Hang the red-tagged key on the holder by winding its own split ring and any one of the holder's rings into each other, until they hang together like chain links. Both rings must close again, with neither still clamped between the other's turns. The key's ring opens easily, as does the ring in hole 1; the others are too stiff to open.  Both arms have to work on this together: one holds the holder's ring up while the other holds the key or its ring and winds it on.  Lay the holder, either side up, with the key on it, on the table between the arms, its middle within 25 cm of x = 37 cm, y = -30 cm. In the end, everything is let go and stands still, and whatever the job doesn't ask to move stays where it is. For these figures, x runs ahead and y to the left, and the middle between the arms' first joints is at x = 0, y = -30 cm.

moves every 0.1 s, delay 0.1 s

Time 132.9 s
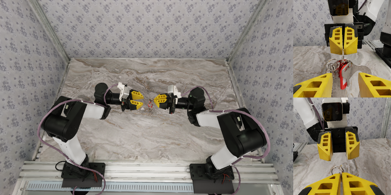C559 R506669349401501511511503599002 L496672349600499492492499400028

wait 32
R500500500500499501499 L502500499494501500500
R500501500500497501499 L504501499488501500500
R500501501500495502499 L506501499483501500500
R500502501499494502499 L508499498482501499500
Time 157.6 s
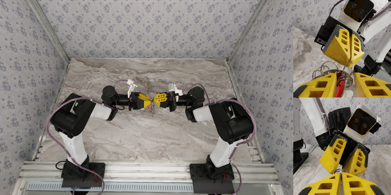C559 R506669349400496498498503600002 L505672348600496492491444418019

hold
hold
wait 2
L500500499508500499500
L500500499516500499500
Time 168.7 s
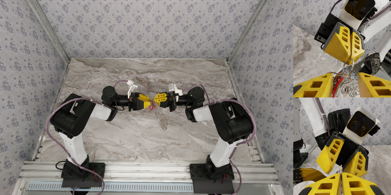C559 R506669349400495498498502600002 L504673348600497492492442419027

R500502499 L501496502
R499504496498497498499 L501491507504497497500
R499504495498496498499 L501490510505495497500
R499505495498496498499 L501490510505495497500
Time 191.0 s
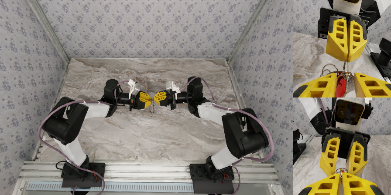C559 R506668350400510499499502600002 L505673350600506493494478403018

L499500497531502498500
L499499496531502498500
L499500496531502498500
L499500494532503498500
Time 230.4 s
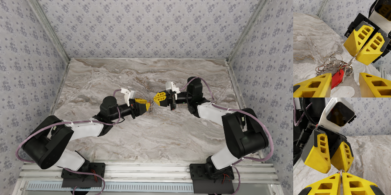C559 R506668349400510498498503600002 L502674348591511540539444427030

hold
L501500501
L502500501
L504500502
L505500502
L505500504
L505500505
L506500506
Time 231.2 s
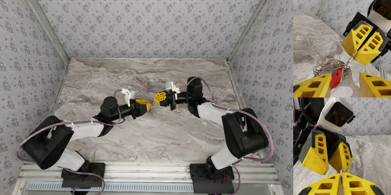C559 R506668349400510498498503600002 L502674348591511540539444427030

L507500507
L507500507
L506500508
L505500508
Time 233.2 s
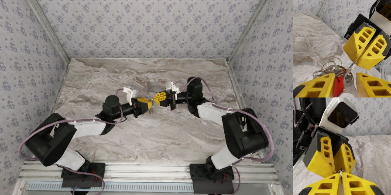C559 R506668349400510498498503600002 L504674349591511540539444427022

L500500500500500500495
L500500500500500500495
L500500500500500500495
L500500500500500500495
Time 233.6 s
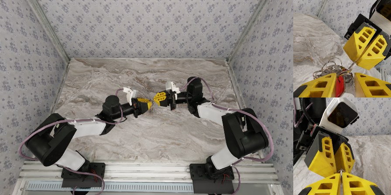C559 R506668349400510498498503600002 L504674349591511540539444427019

L500500500500500500508
hold
hold
hold
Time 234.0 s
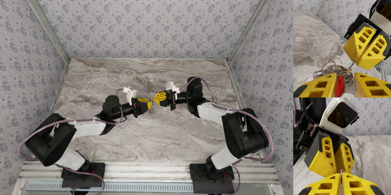C559 R506668349400510498498503600002 L504674349591511540539444427019

L500500500508501504500
L500500500515502507500
L500500500521503510500
L500500500525503512500
L500500499527503512500
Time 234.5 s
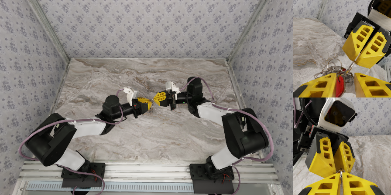C559 R506668349400510498498503600002 L504674349591511540540454421019

L500501499528503513500
L500501499528503513500
L500501499529503513500
L500501499529503513500
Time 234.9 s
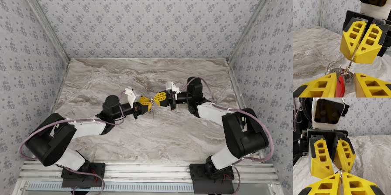C559 R506668349400510498498503600002 L504674349591511540542479412019

L500501499529504514500
L500501499529504514500
L500501498529504514500
L500501498528504513500
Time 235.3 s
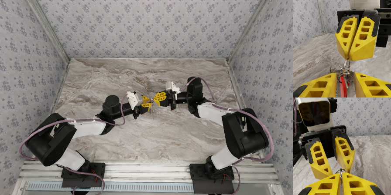C559 R506668349400510498498503600002 L504673350591511540540507409019

L500501498528503513500
L500501498528503513500
L500501498528504514500
L500501497528504514500
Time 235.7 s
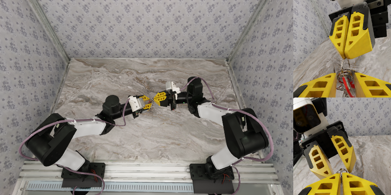C559 R506668349400510498498503600002 L504673350591511541536534413019

L501501497528504514500
L501501497521503510500
L501501496513503507500
L501501496507503504500
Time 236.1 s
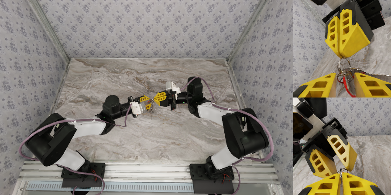C559 R506668349400510498498503600002 L504673351590511542530556422019

L501501496504503503500
L501501496503502502500
L501501496502502502500
L501501496
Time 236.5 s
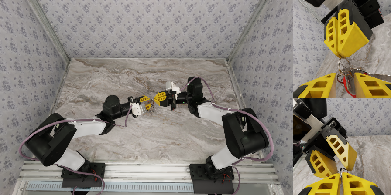C559 R506668349400510498498503600002 L504673351590511542528560425019

L501501496
L501501496
L501501496
L501501496
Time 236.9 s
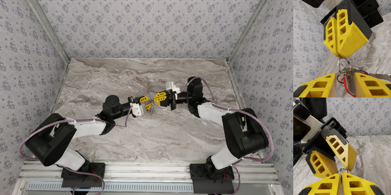C559 R506668349400510498498503600002 L504673351590511542527561426019

L501501496
L501501496
L501501496
L501501497
L500501497
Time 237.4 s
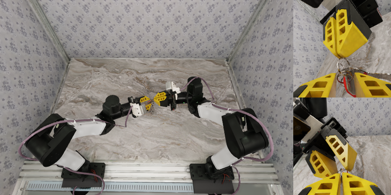C559 R506668349400510497498503600002 L504673350590511542527561426019

L500501498
L500501498
L500501498
L500501498
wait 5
L500501499507502503500
L500500499514503506500
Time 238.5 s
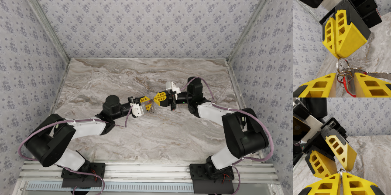C559 R506668349400510497498503600002 L504673350590511541527561426019

L500500499521503509500
L500500500525502511500
L500500500527503512500
L500500499528503512500
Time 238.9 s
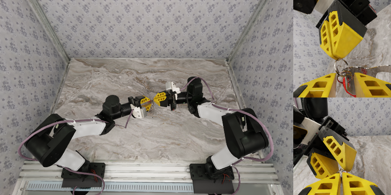C559 R506668349400509497497503600002 L504673350590511541520574436019

L500500499521503509500
L501500498514502506500
L501500498509502504500
L501500498506502503500
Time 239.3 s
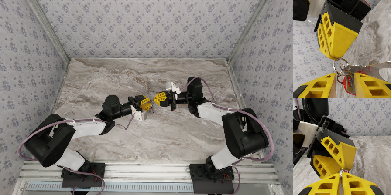C559 R506668349400509497497502600002 L504673350590511542513585448019

L501501498505502502500
L501501498504501502500
L501501498504501501500
L501501498503501501500
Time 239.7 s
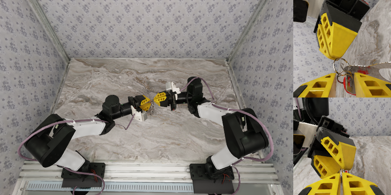C559 R506668348400509496497502600002 L504673350590511542512586450019

L501501498503501501500
L501501498503501501500
L501501498503501501500
L501501498
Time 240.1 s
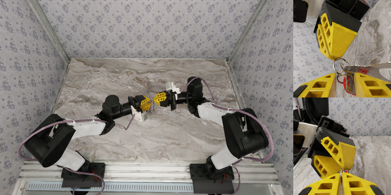C559 R506668348400509496497502600002 L504673350590511542512586451019

L501501498
L501501498
L501501498
L501501498
L501501498
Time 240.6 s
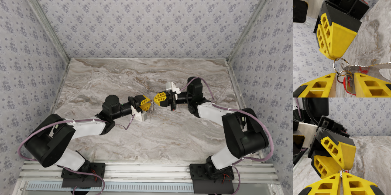C559 R506668348400509496497502600001 L504673350590511542512587451019

L501501498
L501501498
L501501498
L501501498
L502501498
L501501498
L501501498
L501501498
L501501498
L501501498
L501501498
L500500499501501500514
L499500500501501500511
L499498501501501500506
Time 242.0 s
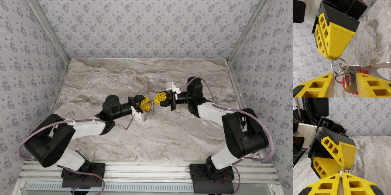C559 R506668348400509497497502600001 L504674350590512541510587451027

L498495502
L496495501496499496500
L494495500491499494500
L493495498484498491500
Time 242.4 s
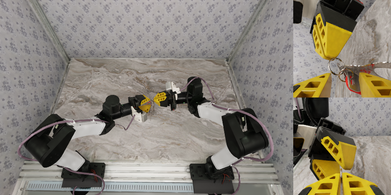C559 R506668348400509497497502600001 L504674350591513540510586451030

L492496497479497488500
L493498499467495484500
L493501502458493481500
R500499496 L493502507450491478500
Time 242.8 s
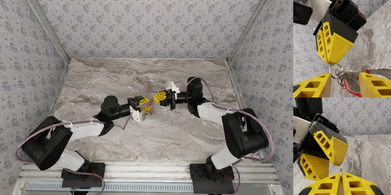C559 R506669350401510501501502600001 L503673347592511536517574434030

R499499494499496501499 L492501510447488477500
R500499494499496501499 L492501512447487478500
R500499494499496501499 L492500513448487478500
R500499494500496501499 L492500513462488484500
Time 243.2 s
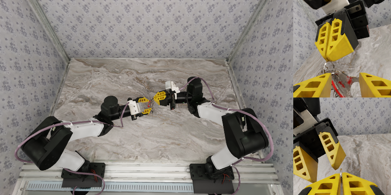C559 R506669350401511501501502600001 L504673345593512534529532410030

R500499495500497501499 L492500514476489490500
R500499497 L492500514487491494500
L492500514492491496500
L491500514495491497500
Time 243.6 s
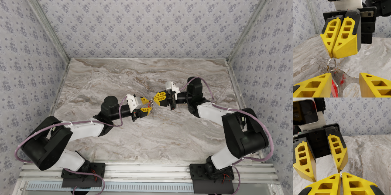C559 R506669349401510499499503600001 L504673345593512534533507406030

L491500515496491498500
L492500514498492499500
L493500512500493499500
L494500512501493500500
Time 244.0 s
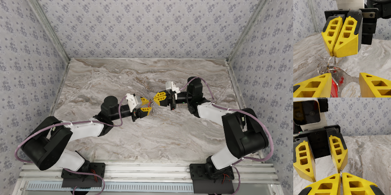C559 R506668349400510499499502600002 L504673345593512534534502406030

L495500510501494500500
R500502501 L498499505501497500500
R500502502 L499499502
R500502502
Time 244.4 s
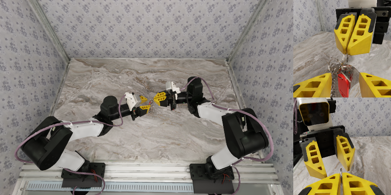C559 R506668349400509497497502600002 L502673348591512540540502408030

R500502502
R500502502
R500502502 L501500498
R500502502 L501500498
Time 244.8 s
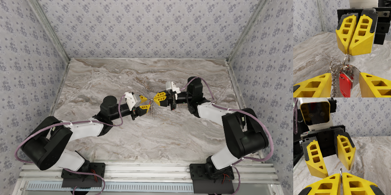C559 R506668349400509497497502600002 L502673348591512540540503409030

R500502502
R500502502
R500502501
R500502501
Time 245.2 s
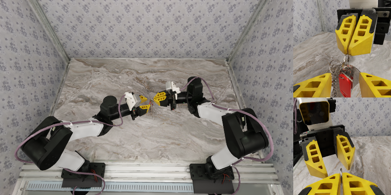C559 R506668349400509498498502600002 L502673348591512540540503409030

hold
hold
hold
hold
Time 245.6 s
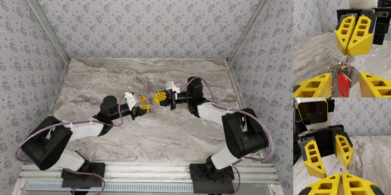C559 R506668349400509498498502600002 L502673348591512540540503409030

hold
hold
hold
hold
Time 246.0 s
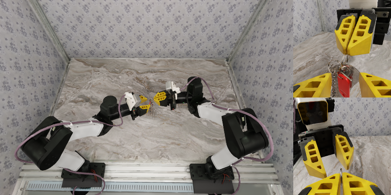C559 R506668349400509498498502600002 L502673348591512540540503409030

hold
hold
hold
hold
hold
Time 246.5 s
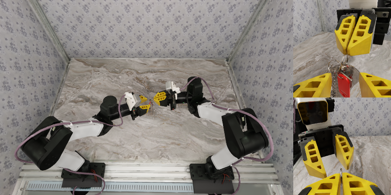C559 R506668349400509498498502600002 L502673348591512540540503409030

hold
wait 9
L489499495
L477498490
R500515500500500495499 L468495486
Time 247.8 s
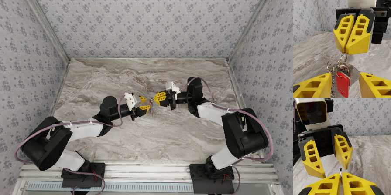C559 R506668349400509498498502600002 L501674347591512540540502408030

R500530500500500491499 L465493486
R506539500500500484499 L466497485
R511540502501500480499 L466504484497502502500
R520532503502500476499 L478508488496502502500
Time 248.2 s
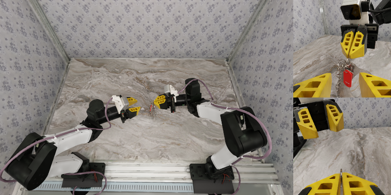C559 R507676349402518498498504600002 L489669343591508542542505409030

R528530501501499474499 L490510492495502503500
R533529498500499472499 L499511496495502503500
R535532493498499471499 L499510499495501503500
R534537490496498469499 L499507500497500502500
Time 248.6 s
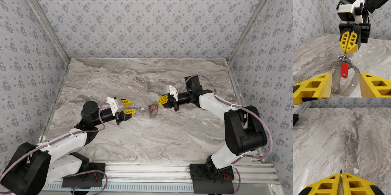C559 R513683352408540501501499600001 L485669341591509540540504408030

R534535490497498470499 L499506500497500502500
R532532493498498471499 L499504501
R531531494499498472499 L499503501
R528531495499498473499
